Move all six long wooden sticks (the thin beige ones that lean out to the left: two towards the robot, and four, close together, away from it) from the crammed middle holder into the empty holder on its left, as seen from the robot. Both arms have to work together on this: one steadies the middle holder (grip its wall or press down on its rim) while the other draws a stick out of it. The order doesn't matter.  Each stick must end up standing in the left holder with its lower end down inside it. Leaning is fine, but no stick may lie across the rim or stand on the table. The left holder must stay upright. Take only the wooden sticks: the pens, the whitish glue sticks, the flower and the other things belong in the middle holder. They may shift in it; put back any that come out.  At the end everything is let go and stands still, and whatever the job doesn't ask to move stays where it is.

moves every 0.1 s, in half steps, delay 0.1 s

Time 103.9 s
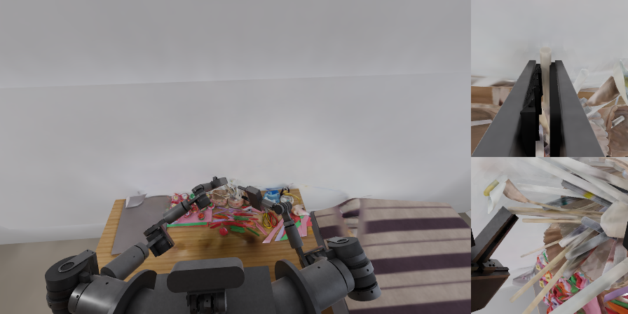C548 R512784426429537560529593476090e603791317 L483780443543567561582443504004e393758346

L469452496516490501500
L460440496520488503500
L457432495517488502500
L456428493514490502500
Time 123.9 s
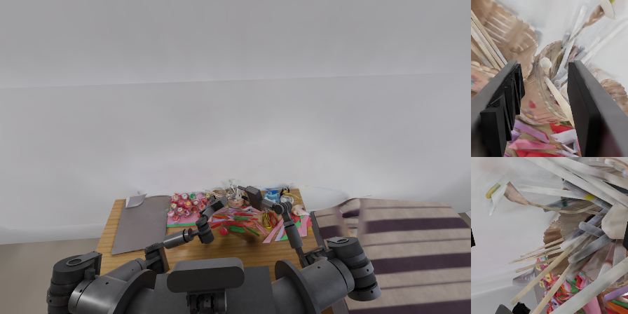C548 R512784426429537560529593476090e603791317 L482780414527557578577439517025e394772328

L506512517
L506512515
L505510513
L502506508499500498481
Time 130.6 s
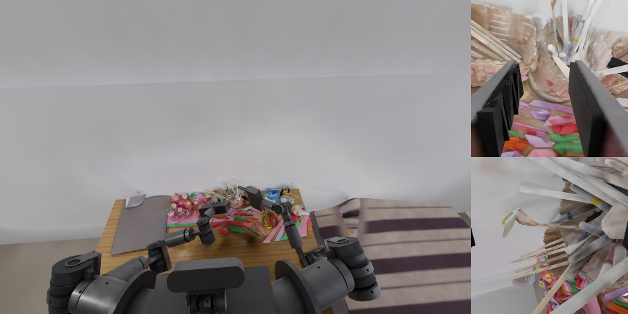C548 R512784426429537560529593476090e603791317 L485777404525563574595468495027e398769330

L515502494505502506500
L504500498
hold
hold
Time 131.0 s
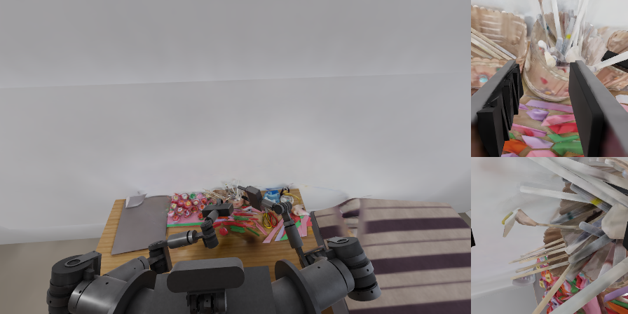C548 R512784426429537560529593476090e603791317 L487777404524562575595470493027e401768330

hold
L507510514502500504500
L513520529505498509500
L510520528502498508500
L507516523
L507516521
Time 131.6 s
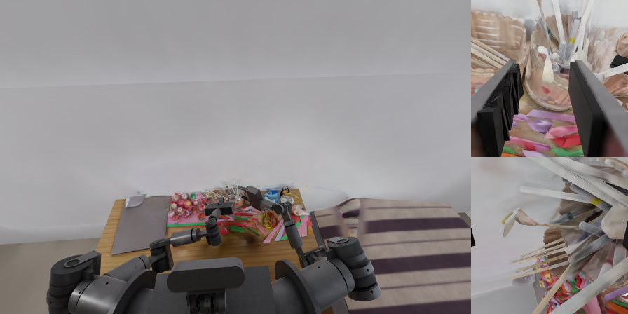C548 R512784426429537560529593476090e603791317 L489781410521562576597475494027e402766332

L506516520e496488518
L503508510500498500479e495490516
L497500504502498499479
hold
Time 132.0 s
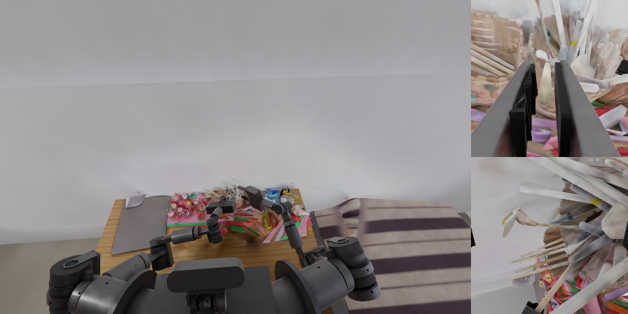C548 R512784426429537560529593476090e603791317 L490783412521561576597474494005e402765333

hold
hold
hold
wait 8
L496484488499500503500
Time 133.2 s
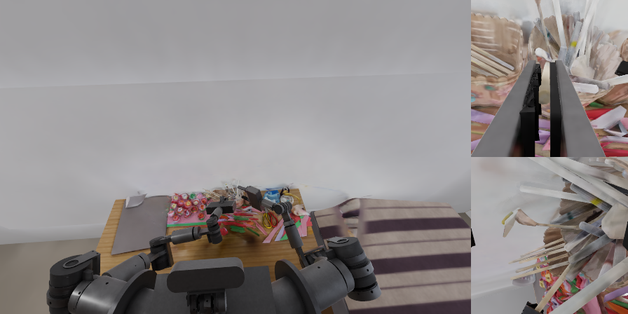C548 R512784426429537560529593476090e603791317 L490783412521561576596474494005e402765333

L493470477
L489452461
L483438450
L484432447e502492508
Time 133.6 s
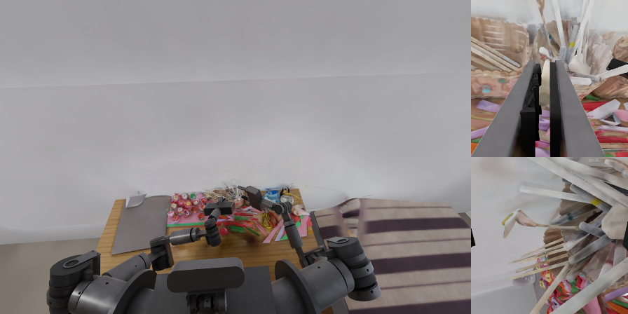C548 R512784426429537560529593476090e603791317 L487773404520562576597476495005e402764334

L480430445e504488512
L468424465493508495500
L459420481484514490500
L447428511478514489500
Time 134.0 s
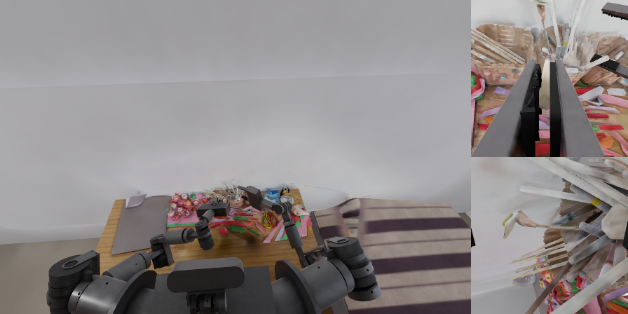C548 R512784426429537560529593476090e603791317 L480757395526566571596472491005e401761338

L440436533476518488500
L446456548480516488500
L453472553483512489500
L465482541487508493500
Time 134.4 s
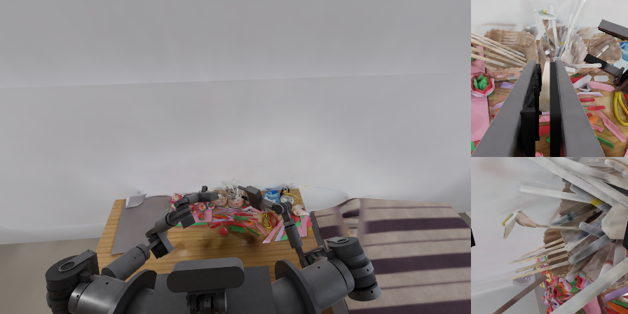C548 R512784426429537560529593476090e603791317 L468748404540574555591462485005e395757346

L477486530493506495500
L488494515
R500504500 L496498505
hold
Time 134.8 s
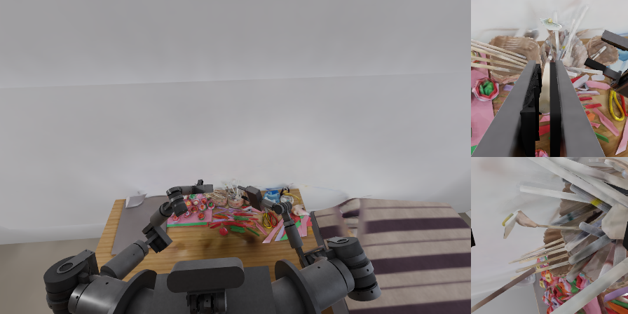C548 R512784426429537560528593476090e603791317 L465746408543574551590459485005e391755349

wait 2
L482504514492500497500
R501502497 L463508528484498495500
L448524543478498491500
L442542553474498489500
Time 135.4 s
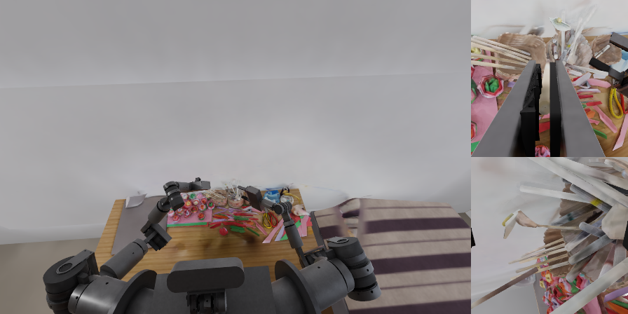C548 R512784426429537560528593476090e603791317 L459749413546578543588454490005e388755350

L464564543477496490500
L491582531479498490500
L504584521483500493500
L506576517487498496500
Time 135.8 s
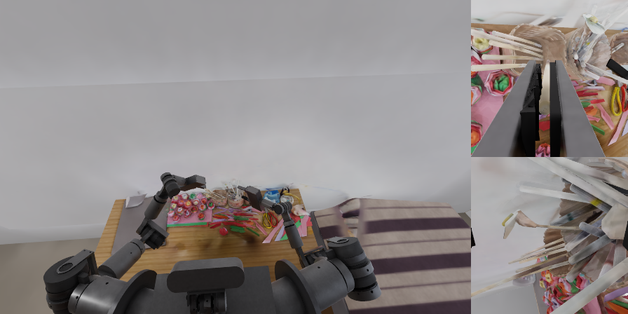C548 R512784426429537560528593476090e603791317 L455764421551580531585447499005e383758350

L508560512489498497500
L510546506493500499500
L511536503
L510530502497500499500
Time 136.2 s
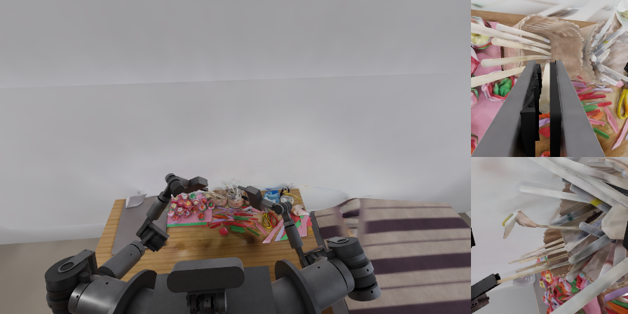C548 R512784426429537560528593476090e603791317 L457775423552581527584446502005e382760348

L504516500
hold
hold
hold
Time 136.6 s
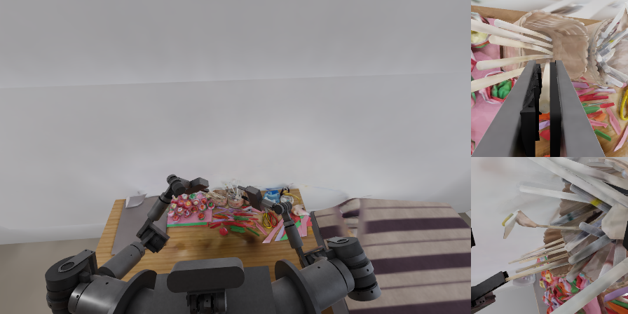C548 R512784426429537560528593476090e603791317 L457777423552581526584445503005e383761347

L500500500500500500526
L500500500500500500526
L500500500500500500507
hold
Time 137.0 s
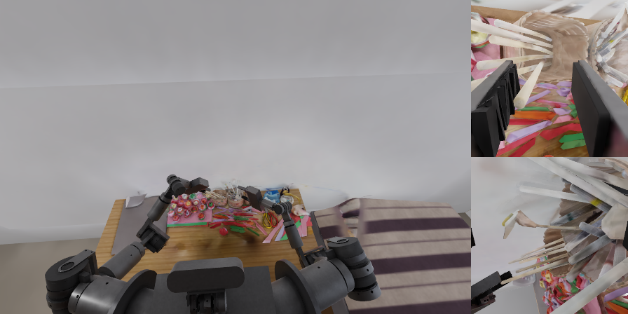C548 R512784426429537560529593476090e603791317 L457777423552581526584445503031e383761347

hold
hold
R500482500 L490482494
R500462500 L478464489
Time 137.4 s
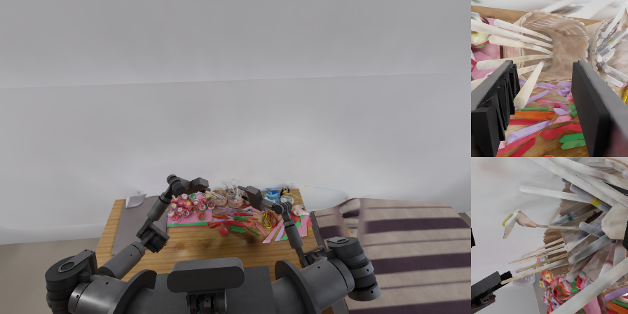C548 R512783426429538559529592475090e602791318 L457776422552581526584445503031e382760347

R513442491 L468444483500500500509
R527434477 L465430475500500500509
R540450468 L472432472501498497523
R549464464 L480436470501498497521
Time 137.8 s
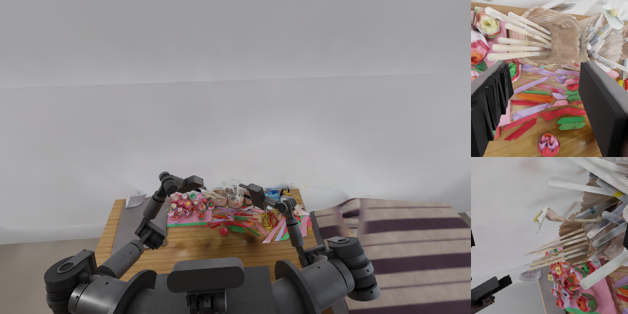C548 R517771421429538559529593476090e603790319 L450763417552581526584445503055e381758350

R541476470 L488452477500500500515
R529484478 L494464483500500500510
R512492489 L498482492
R504498498 L500496500
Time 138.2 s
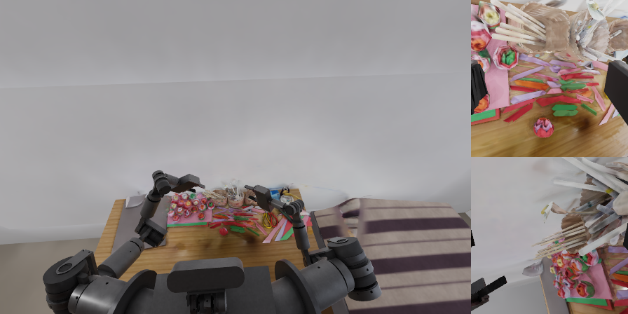C548 R523767416429538560529593476090e607791317 L448755413552581526584445503070e381756352

hold
hold
hold
hold
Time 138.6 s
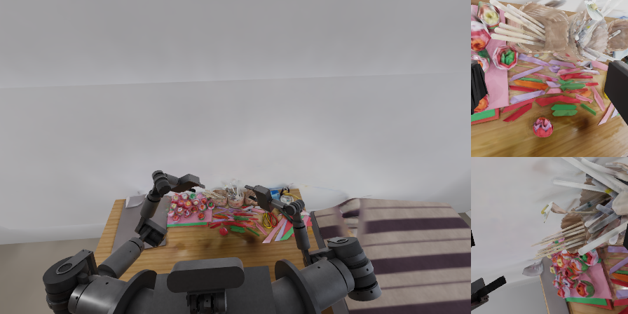C548 R523767416429538560529593476090e607791317 L448755413552581526584445503070e381756352

hold
hold
hold
hold
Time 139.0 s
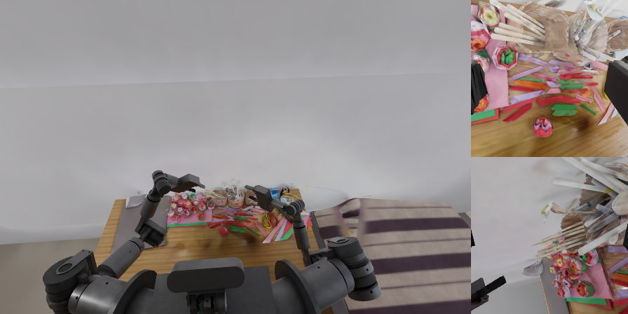C548 R523767416429538560529593476090e607791317 L448755413552581526583445503070e381756352

hold
hold
hold
hold
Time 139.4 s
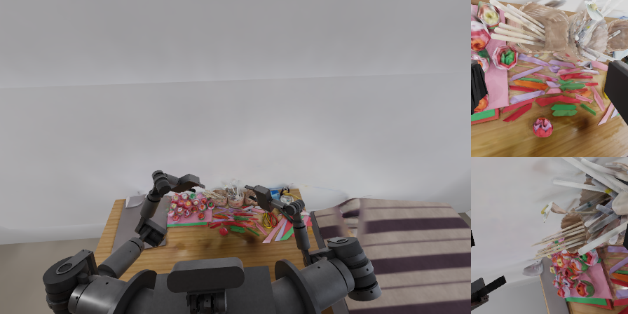C548 R523767416429538560529593476090e607791317 L448755413552581526583445503070e381756352

done
